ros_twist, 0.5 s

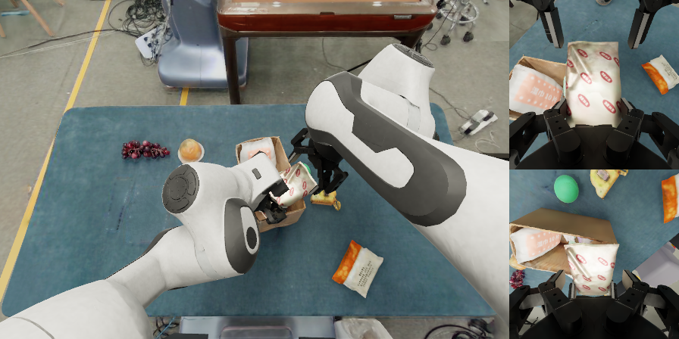R 483 -116 259, -21 36 -91, -86 -51 -1, 85. L 446 -49 219, 27 -44 -86, -86 -52 0, 73. Camera 230 -15 859, 41 2 -91, 2 -100 -1

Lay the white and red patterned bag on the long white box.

right_twist: {linear: {x: 0.054, y: -0.089, z: 0.042}, angular: {x: 0.00, y: 0.00, z: 0.00}}
right_gripper: {position: 0.085}
left_twist: {linear: {x: -0.025, y: 0.124, z: -0.004}, angular: {x: 0.00, y: 0.01, z: 0.12}}
left_gripper: {position: 0.073}
